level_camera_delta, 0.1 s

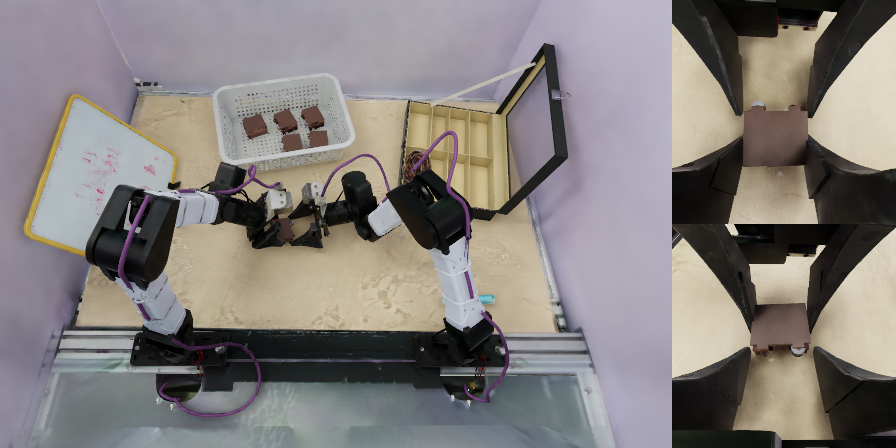R -64 950 480, -97 19 -14, -14 0 99, 69. L -100 953 472, 78 62 10, 18 -7 -98, 58. Camera 975, 4 89 46, 100 -4 0

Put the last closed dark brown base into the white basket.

R501502500500500499502 L504499497499502497459
